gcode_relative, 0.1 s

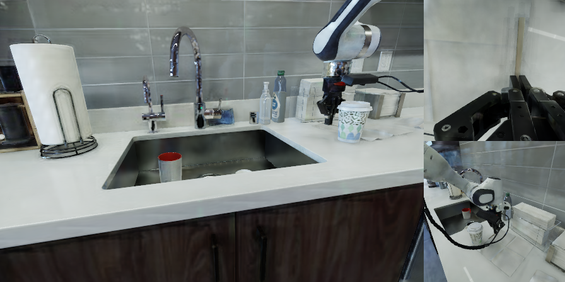R 607 -222 33, 0 1 -100, 4 100 1, 7. Camera 123 531 231, 85 -43 -32, -46 -89 -4

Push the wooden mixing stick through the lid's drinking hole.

G91 G1 X0.1 Y-0.2 Z0.4 A0.0 B0.0 C0.0 S6.9
